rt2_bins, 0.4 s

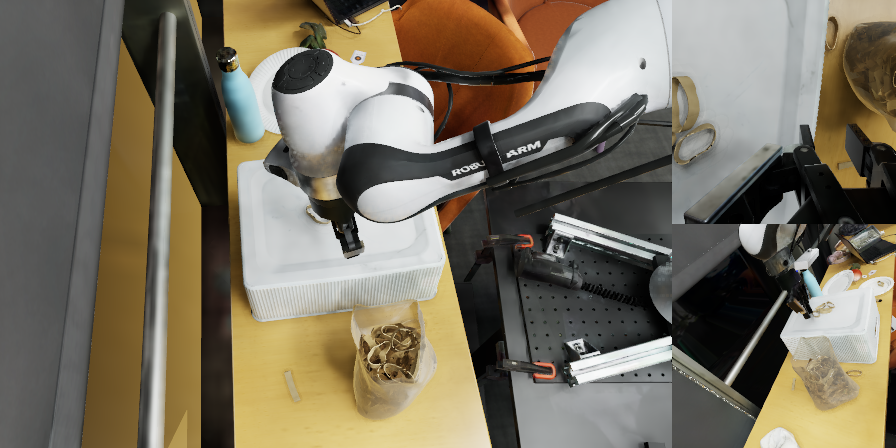R 648 8 257, -17 13 -98, -29 94 17, 31. Camera 656 355 1009, 2 -45 -89, -100 -4 0

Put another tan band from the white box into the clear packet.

0 147 92 113 122 111 184 166
